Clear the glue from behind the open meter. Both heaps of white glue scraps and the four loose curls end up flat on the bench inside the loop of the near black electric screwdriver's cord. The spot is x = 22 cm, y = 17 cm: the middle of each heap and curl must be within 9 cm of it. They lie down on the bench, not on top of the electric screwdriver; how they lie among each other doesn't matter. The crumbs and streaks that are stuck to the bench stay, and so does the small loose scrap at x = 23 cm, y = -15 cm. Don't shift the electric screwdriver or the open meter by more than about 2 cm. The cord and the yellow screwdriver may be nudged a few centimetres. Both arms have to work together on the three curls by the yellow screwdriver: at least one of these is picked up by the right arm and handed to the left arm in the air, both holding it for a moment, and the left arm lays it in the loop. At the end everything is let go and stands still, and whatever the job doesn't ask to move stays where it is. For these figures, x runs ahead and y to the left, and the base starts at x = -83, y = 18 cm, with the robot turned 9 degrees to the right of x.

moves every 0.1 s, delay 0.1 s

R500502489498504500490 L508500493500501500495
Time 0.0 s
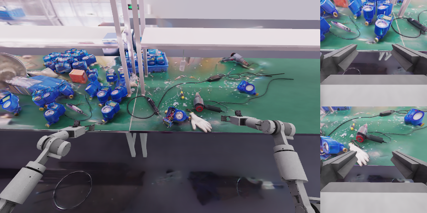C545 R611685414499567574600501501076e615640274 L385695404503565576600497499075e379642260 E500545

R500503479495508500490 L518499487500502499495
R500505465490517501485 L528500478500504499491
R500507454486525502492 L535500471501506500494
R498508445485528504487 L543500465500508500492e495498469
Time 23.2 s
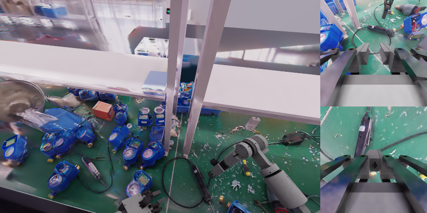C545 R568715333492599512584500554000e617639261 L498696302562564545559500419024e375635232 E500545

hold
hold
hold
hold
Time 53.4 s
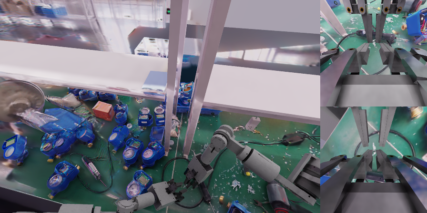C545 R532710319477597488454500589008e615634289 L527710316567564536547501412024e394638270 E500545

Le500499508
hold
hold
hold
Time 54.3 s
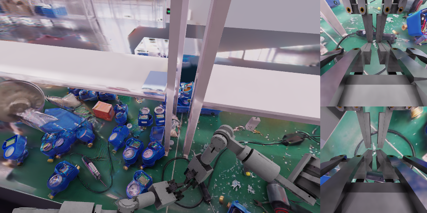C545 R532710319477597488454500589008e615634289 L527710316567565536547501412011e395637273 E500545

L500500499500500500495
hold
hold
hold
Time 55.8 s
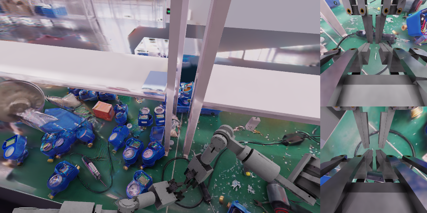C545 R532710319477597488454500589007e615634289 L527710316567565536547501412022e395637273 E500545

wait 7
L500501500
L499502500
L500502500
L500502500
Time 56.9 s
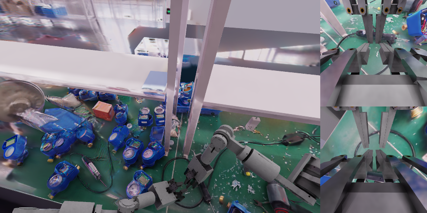C545 R532710319477597488454500589007e615634289 L527710316567565536547501412023e395637273 E500545

Le498499508
Le498499508
hold
hold
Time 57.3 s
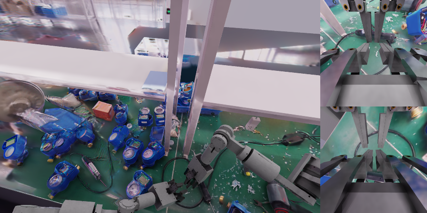C545 R532710319477597488454500589007e615634289 L527711316567565536547501412024e395637274 E500545

hold
hold
L500500500499500500494
L500500500500500500494
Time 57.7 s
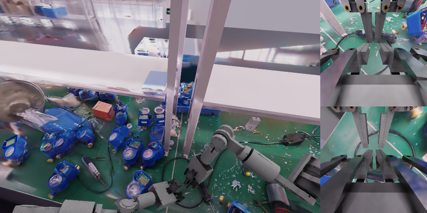C545 R532710319477597488454500589007e615634289 L527711316567565536547500412023e395637274 E500545

L500501500500500500487
L500501500500500500490
L500500500500500500492
L500500500500500500495
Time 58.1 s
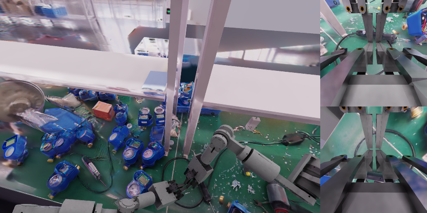C545 R532710319477597488454500589007e615634289 L527711316567565536547501412005e395637275 E500545

hold
hold
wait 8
L500500500500500500525
L500500500500500500525
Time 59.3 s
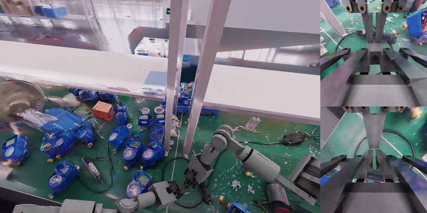C545 R532710319477597488454500589007e615634289 L527711316567565536547501412002e395637275 E500545

L500500500500500500519
hold
hold
hold
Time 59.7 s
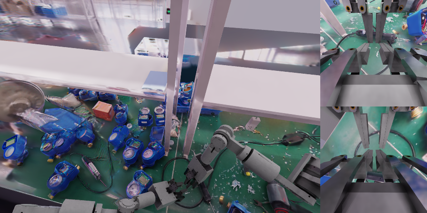C545 R532710319477597488454500589007e615634289 L527711316567565536547501412023e395637275 E500545

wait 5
L500501499
L499501499
hold
hold
Le499499507
Le499499507
hold
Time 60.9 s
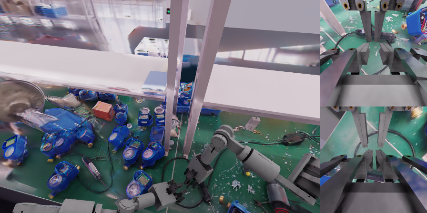C545 R532710319477597488454500589007e615634289 L527711315567565536547500412023e394637275 E500545

hold
hold
hold
L500501500500500500494
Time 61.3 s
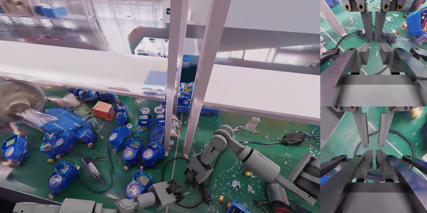C545 R532710319477597488454500589007e615634289 L527711316567565536547501412023e394636276 E500545

L500501500500500500494
L500500500500500500487
L500500500500500500490
L500501500500500500492
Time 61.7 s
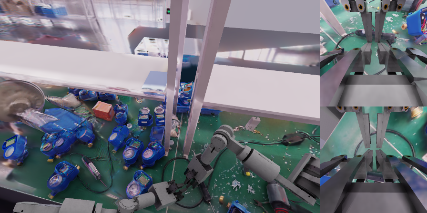C545 R532710319477597488454500589007e615634289 L527711316567565536547501412010e394636276 E500545

L500500500500500500495
hold
hold
hold
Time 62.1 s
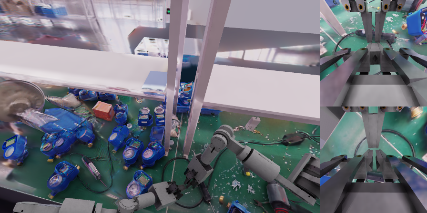C545 R532710319477597488454500589007e615634289 L527711316567565536547501412000e394636276 E500545

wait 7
R500501499500500499514 L495497497500499500525
R500501500 L490493495500498500525
R500500500501500500496 L482489491499496500520
R500500500500500500491 L475485487500494500500
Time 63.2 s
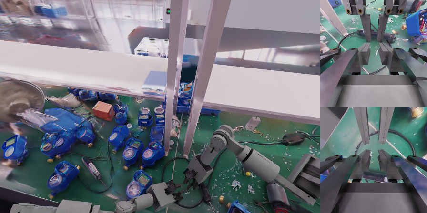C545 R532710319477597488453500588017e615634289 L524708314567565537549500413022e391637274 E500545

R500501500500505500508 L466486482500494500500
R500502500501510499519 L459487478500495500500e464503474
R501504499501520498511 L461492480500494500500
R500504499501530498500 L466495483500494500500
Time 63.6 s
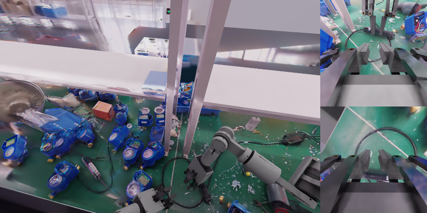C545 R532711319477597492465500594021e614635285 L509702307563564544556501417024e379638264 E500545

R500505498500538497500 L475497486499496501500
R500506498500545496500 L482498490499497501500
R499507497500546496500 L492499495
R499508497499546497500 L498501498
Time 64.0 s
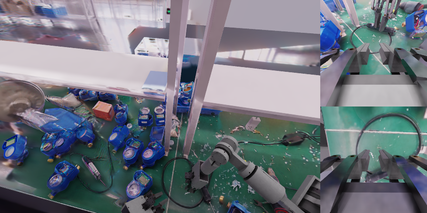C545 R533713319481598506528500596022e609639271 L500700301560565546561500421024e372638256 E500545

R499508497498546497500
R499509497498546497500
R499510496497546498500
R498511495496546498500
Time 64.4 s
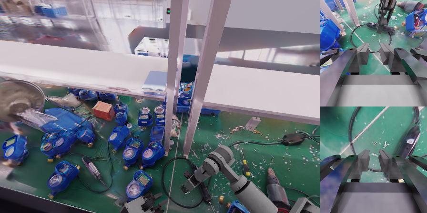C545 R533716318493599513586500552022e594640257 L500700301560565546561500421024e371638255 E500545

R498510496496547499500
R498509497496547500500e475494498
R498509497496546500500e482496504
R499508499497545500500
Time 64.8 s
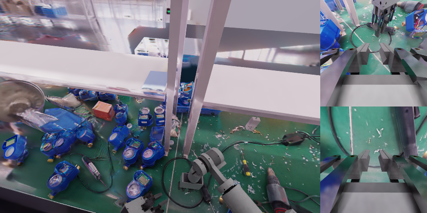C545 R532721316502600508598500479022e579638252 L500700301560565546561500421024e371638255 E500545

R498506498497546502500
R499506498497546503500e489496500
R499505498498539502500e498499503
R499504499499532502500
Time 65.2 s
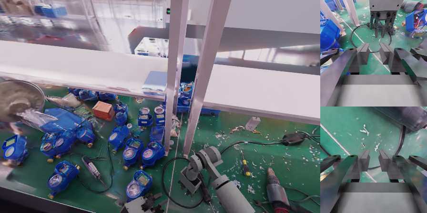C545 R532724316502600502560500420022e572635252 L500700301560565546561500421024e371638255 E500545

R499504499499522502500
R500503499499512501500e508503505
R500506500500506500500e515506510
R501511501
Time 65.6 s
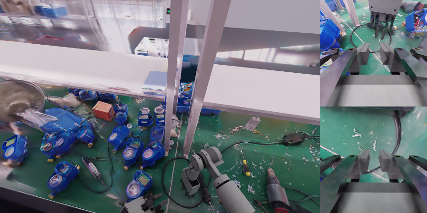C545 R532726315500600500533500406022e573635252 L500700301560565546561500421024e371638255 E500545

R500507500
Re505502504
Re505502504
hold
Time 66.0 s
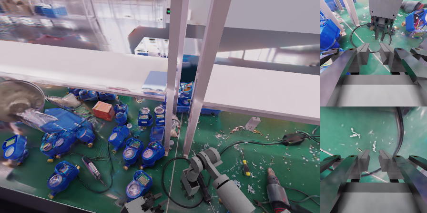C545 R532728315500600500533500406022e575636254 L500700301560565546561500421024e371638255 E500545

hold
hold
R501506501500499500500
R501511500500498500500
R501512500e514504511
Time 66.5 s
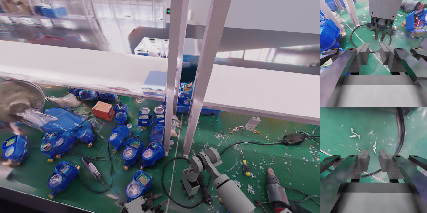C545 R532730315500600500534500406022e576637255 L500700301560565546561500421024e371638255 E500545

R501512500e516505514
R501509502
R500506501
R500503500
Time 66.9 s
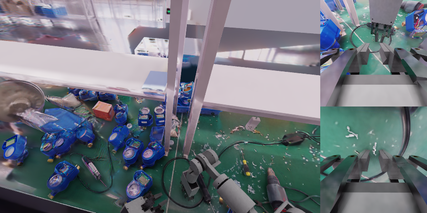C545 R532734315500600500535500406022e581638258 L500700301560565546561500421024e371638255 E500545

R500502500e511503510
Re511503510
hold
hold
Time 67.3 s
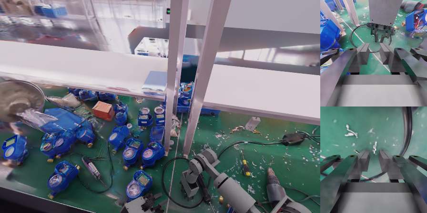C545 R532735315500600500535500406022e583638261 L500700301560565546561500421024e371638255 E500545

hold
R501500501
R502499501
R501500501500499500495
R501500500500499500495e505501505
R500500500500500500493e505501504
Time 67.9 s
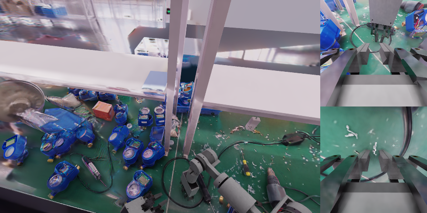C545 R532735315500600500535500406020e583639261 L500700301560565546561500421024e371638255 E500545

R500500501500500500493
R500500501500500500493
R500500501500500500495
R500500500500500500495
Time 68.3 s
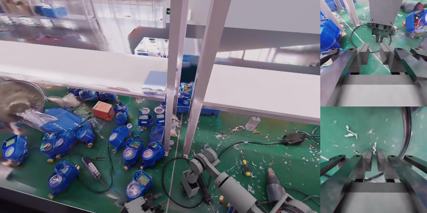C545 R532735315500600500535500406010e584639262 L500700301560565546561500421024e371638255 E500545

R500501500500500500495
R500500500500500500495
R500500500500500500495
R500500500500500500495
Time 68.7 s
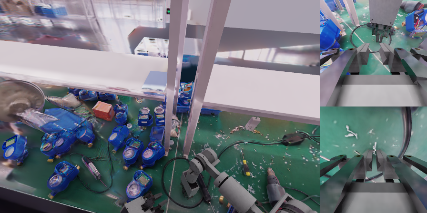C545 R532735315500600500535500406009e584639262 L500700301560565546561500421024e371638255 E500545

R500500500500500500507
hold
hold
hold
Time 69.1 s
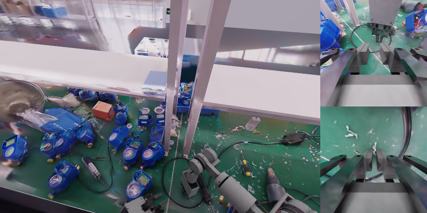C545 R532735315500600500535500406009e584639262 L500700301560565546561500421024e371638255 E500545

R500498500
R500495500
R500496500500496500500
R500498500500492500500e510502510
R501498501500483500500e514502515
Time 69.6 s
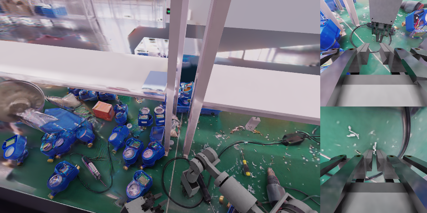C545 R532734315500600500539500408009e585639263 L500700301560565546561500421024e371638255 E500545

R501497502500474500500
R500497501500467500500
R501497502501461500500
R502497502500459500500
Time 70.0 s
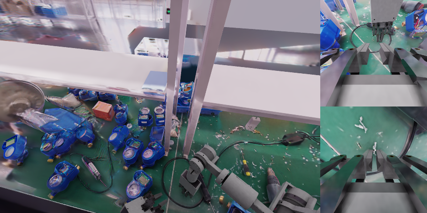C545 R532732315500600500576500435009e591639269 L500700301560565546561500421024e371638255 E500545

R502497502500458500500
R501497503500458500500
R502497502500458500500
R502497503502457500500
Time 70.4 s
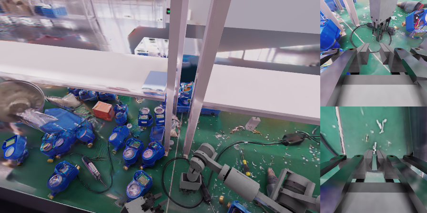C545 R532731316500600500600500496009e598638278 L500700301560565546561500421024e372638255 E500545

R502498503503458500500
R501498503504458502500 L504505502
R501497503505458503500e523498508 L509509505500501500500
R502498502505458504500e526496508 L514513507500503500500
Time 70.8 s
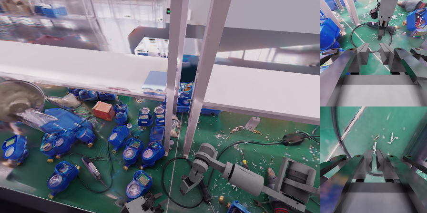C545 R533730317497600505580500560009e606636286 L501702302560565546561501421024e373638256 E500545

R501498502504458505500 L517516508500504499500
R503498503503458506500 L520519511501504499500
R503498503502458506500 L522522512501504500500
R503499502500459506500 L525522513500504500500
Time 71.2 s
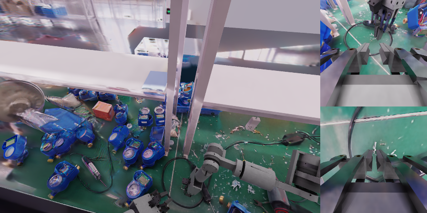C545 R533729318485599504524500597008e617633292 L508710306563565543556501417024e379638262 E500545

R501498503499460506500 L526523513500504500500
R502498504499467505500e506493511 L523521512500504500500
R501497502499473504500e500497505 L521517511500504500500
R501498500499483502500 L517514509501504500500
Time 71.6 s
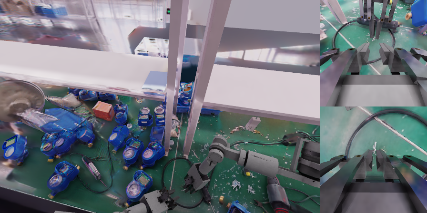C545 R533728319478597493466499594008e622628300 L518720311565565539551500414024e389638268 E500545

R500498501499491501500 L514511507501504500500
R500500501499496501500 L510507504500503500500e510497513
Re499504494 L507504503500502500500e506497512
Re498504493 L503503502
